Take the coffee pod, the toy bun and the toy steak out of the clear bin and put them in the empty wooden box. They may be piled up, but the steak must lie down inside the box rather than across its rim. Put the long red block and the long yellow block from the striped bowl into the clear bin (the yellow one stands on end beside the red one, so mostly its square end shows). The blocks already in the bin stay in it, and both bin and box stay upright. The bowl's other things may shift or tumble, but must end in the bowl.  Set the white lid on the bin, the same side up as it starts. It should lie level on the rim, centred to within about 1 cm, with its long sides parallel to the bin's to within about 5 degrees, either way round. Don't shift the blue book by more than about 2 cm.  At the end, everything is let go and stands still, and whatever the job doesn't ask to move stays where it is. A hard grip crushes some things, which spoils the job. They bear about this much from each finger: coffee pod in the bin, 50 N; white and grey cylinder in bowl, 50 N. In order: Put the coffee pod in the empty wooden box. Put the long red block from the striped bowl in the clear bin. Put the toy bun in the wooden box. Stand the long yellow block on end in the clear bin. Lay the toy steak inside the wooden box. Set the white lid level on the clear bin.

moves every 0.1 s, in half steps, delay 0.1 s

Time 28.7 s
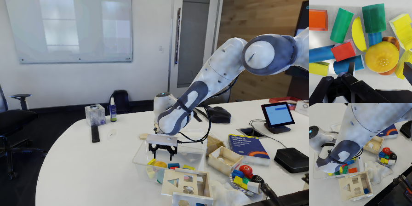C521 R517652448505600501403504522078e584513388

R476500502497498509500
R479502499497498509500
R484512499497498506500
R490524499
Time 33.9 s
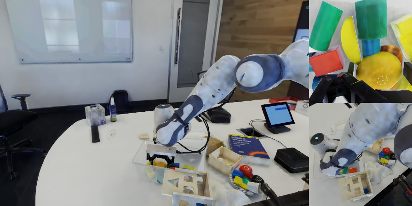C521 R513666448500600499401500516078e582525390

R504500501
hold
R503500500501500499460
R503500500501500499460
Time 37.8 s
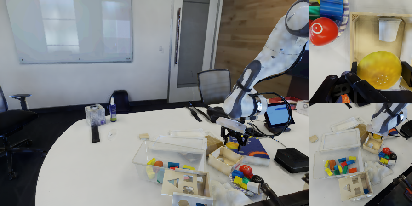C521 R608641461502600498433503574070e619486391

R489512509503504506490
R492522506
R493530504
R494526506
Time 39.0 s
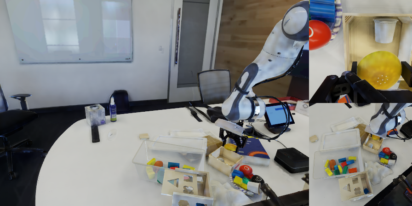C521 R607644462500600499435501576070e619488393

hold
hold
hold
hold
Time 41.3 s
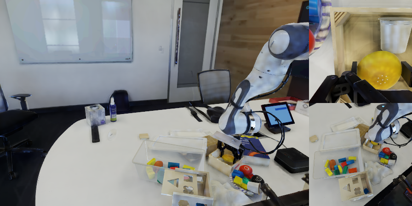C521 R607663463500600499435500576070e617503402

hold
hold
hold
R500500500500500500514
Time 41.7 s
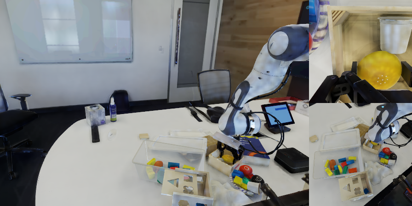C521 R607664463500600500435500576070e617504402

R500502500500500500511
R500502500500500500511
R500502500500500500506
hold
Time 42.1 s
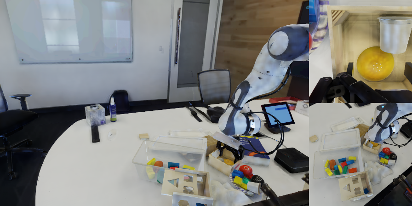C521 R607663463500600500435500576081e617504402

hold
R501480493
R503458486
R504416484
R504374482
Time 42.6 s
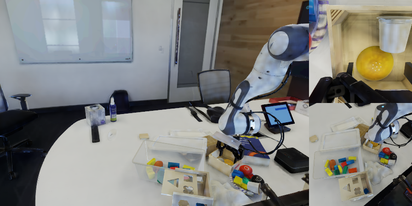C521 R607663464499600500435499576080e617502401

R501342453499496499500
R501324422496492499500
R494348371494490497464
R490380330493488496464
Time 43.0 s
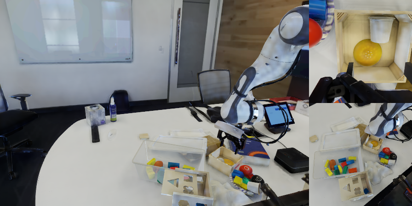C521 R606645463498600502433497574079e619490394

R489426302494490494467
R489458291496492496476
R494488306499494496485
R494506323500496497494
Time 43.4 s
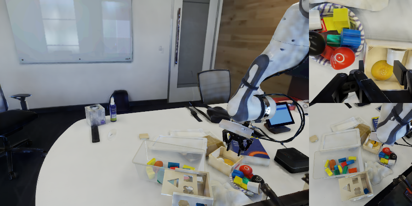C521 R602636440499600500428499570047e618476381

R497520371500498497500
R499530412501498499500
R502518452
R503512475
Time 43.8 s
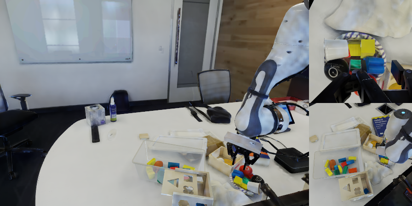C521 R601640422500600500426500567044e616474378

R504504484
R503500489
R503506489
R503516489
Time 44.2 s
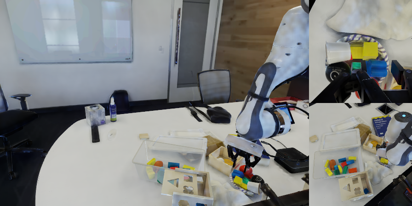C521 R601641421500600500425500566044e615476379

R503524489
R501530490
R501524493
R500516497
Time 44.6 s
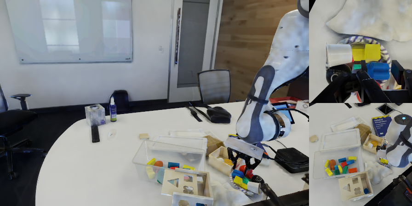C521 R601644420500600500425500566044e614477381

R497508500
R497504503
R497502500
hold
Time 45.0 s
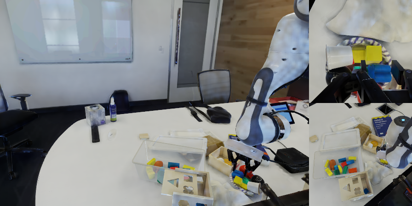C521 R601645419500600500426500567044e614478382

hold
hold
hold
hold
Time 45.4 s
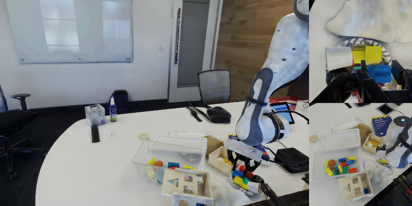C521 R601645419500600500427500568044e614479382

R500508497
R501518493500502500500
R501528493
R501536493
R500536497
R499536501
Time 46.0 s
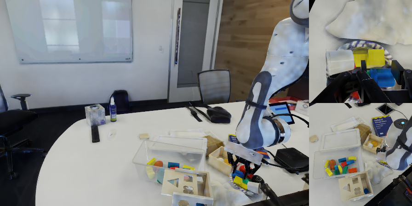C521 R601648418500600500427500568044e613481385

R499534504
R499532504
R500530503
R500530503
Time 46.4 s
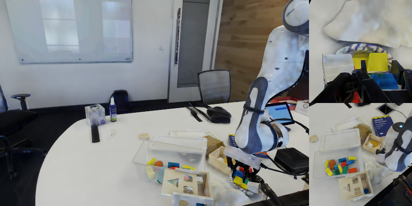C521 R601653418500600500427500569044e612485388

R500520503
R500512503
R500506503500500500460
R500502503500500500460
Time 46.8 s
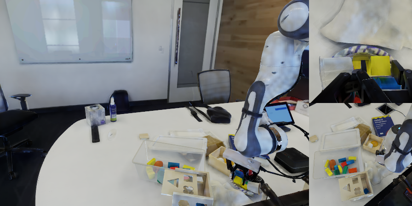C521 R601656418500600500427500569043e611488390

R500500503500500500460
R500500503500500500467
R500500500500500500470
R500500500500500500470
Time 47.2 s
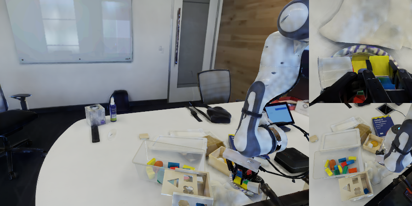C521 R601656418500600500427500569029e611488391

R501502499500500500470
hold
R496484493
R490468487
R483452480
R480436475
R483416472
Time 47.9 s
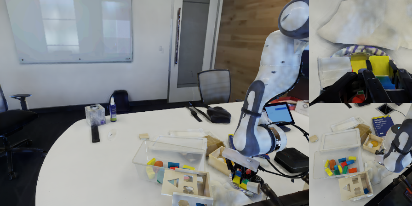C521 R600655418499600501428499569029e611487389

R487400470
R493366476497494497490
R498336479497492497490
R474318495499480499490
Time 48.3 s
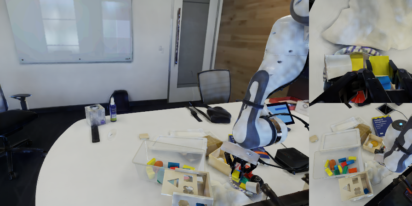C521 R597647417499600501427499568029e611480382

R445312505497470500490
R407342521497464500490
R383378537497466500490
R365426555497470497490
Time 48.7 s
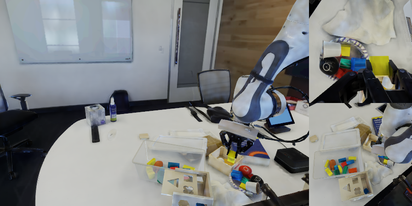C521 R587621422499600501418498557029e616465362

R357464572499472496490
R351498581497472494490
R350522588497472492490
R355556588497466492490
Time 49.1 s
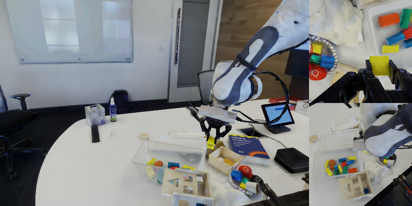C521 R565612431496600501411496546029e613466361

R361582588497462492490
R406612568497464492490
R450632549498470490490
R489640531499480493490
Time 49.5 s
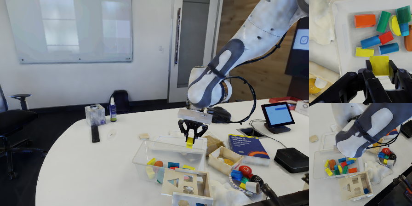C521 R546622441497600500405497532029e600478372

R506636525500486494490
R509612520503490497490
R504590518501492499490
R497552514501494499490
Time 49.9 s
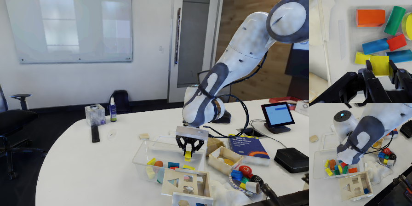C521 R547642443500600499404500528029e593490380

R493524513
R492502511
R493494510
R496500507
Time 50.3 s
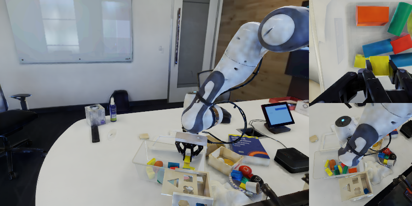C521 R547648444500600499404500527029e591495383

R499512504
R500522503
R500530503
R500524506
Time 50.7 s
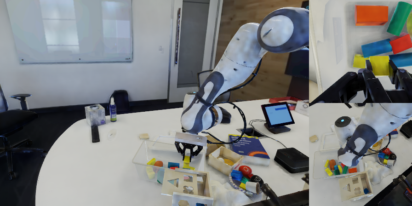C521 R546649444500600499404500527029e591496384

R500516506
R499506507
R497500506
R499498504
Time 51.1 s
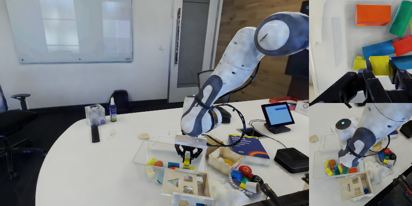C521 R546652444500600499404500527029e590498384

R499498504
hold
hold
hold
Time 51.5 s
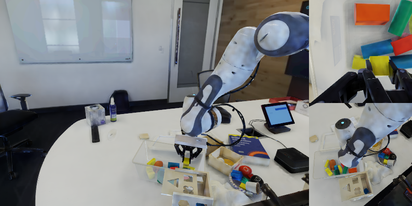C521 R546651444500600499403500526029e590498384

hold
R503500500501498499514
R503502500501500499511
R503502500501500499511
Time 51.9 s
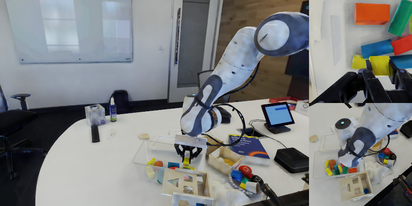C521 R546651444500600499403500525032e590498384

R503502500500500500506
hold
hold
hold
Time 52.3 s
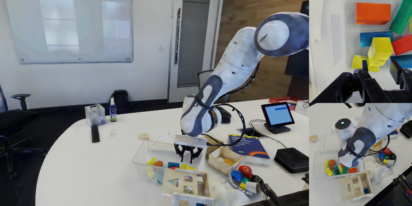C521 R546651444500600499403500525041e590498385

R501478496
R501454490500498500500
R458444498500490500500
R415436501500484500500
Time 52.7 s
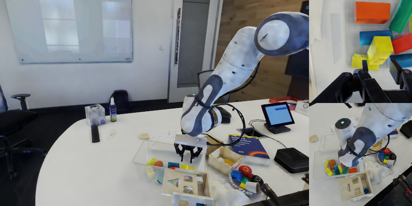C521 R546650445500600500403500524041e590498384

R370448504499482499500
R340466509497482497500
R338500515497482497511
R345532521499482496511
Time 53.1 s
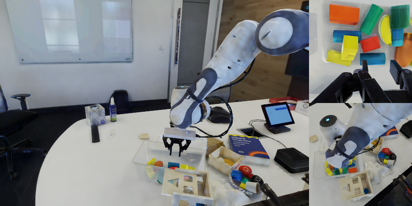C521 R528642446498600501401498515041e587499382

R387562521499484496509
R425578519499488496500
R461562515499492496500
R479538510497496497500
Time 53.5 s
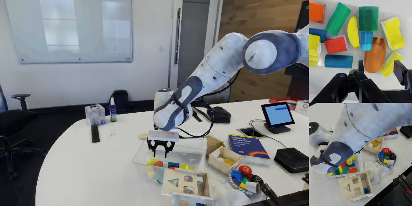C521 R512648448499600501400499507052e580510382

R486512506
R489496503
R493490499
R496492496496498496500
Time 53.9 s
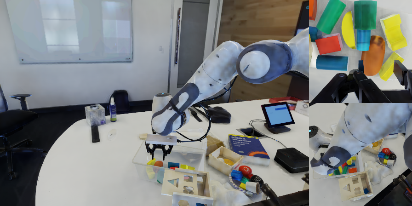C521 R510652450499600501400499506052e579515383

R497504494
R497518494
R497528497
R497536497
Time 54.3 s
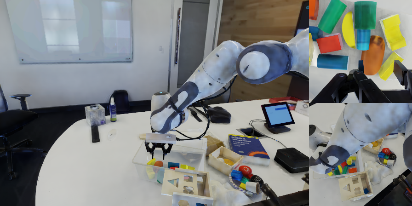C521 R510651450500600500400500506052e579516384

R497528497
R496518499
R494508500
R494504500
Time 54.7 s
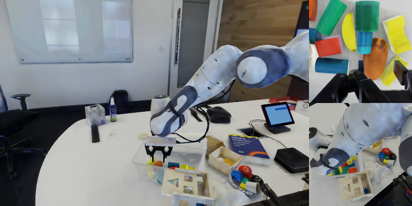C521 R511656449501600499400501506052e578519384

R494502500
R496502499
R497504497
R497502497
R497502497
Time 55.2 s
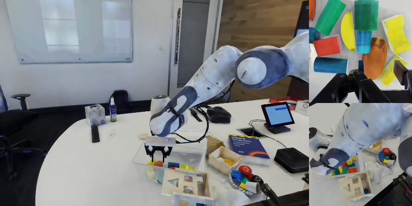C521 R510656449501600499400501505052e578519384

hold
hold
hold
hold
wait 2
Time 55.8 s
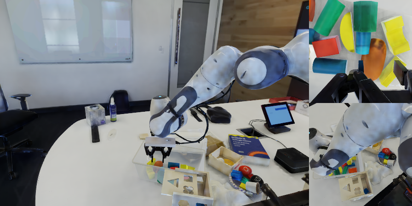C521 R510656449501600499400501505052e578519384

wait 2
R503506500500506500500
R504510501500510500500
R506514503500510500500
R506516503500508500500
R503512503500506500500
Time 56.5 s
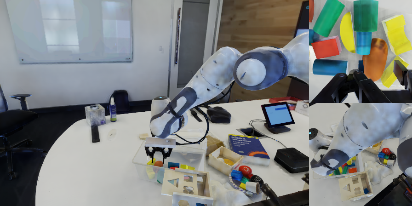C521 R510657449500600499400500507052e578520384

R500506503
R499502501
hold
hold
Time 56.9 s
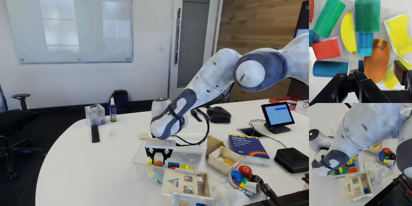C521 R511658449500600499400500508052e578521384

R499510501
R499522501
R499528501
R499532501
